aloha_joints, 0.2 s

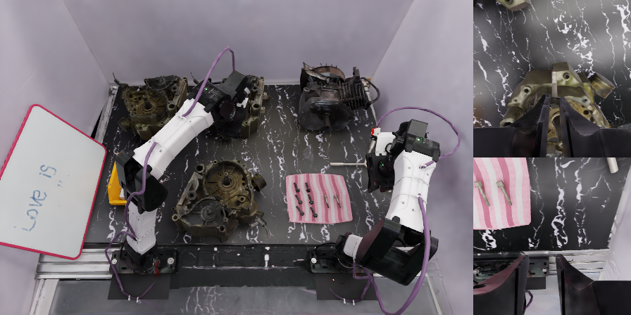R joints -25 69 65 -73 -5 -27, 182 -396 165, 24 -4 -97, 3 -100 5, 30. L joints -41 113 121 -73 -9 -21, 332 33 220, 42 -15 -89, -30 -95 2, 9. Camera -183 18 949, 51 0 -86, 0 -100 0
[-0.720, 1.969, 2.110, -1.274, -0.165, -0.368, 0.11, -0.440, 1.206, 1.130, -1.273, -0.084, -0.465, 0.36]

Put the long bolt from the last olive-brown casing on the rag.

[-0.786, 1.942, 2.083, -1.058, -0.163, -0.209, 0.00, -0.643, 1.120, 1.113, -1.190, -0.279, -0.601, 0.43]
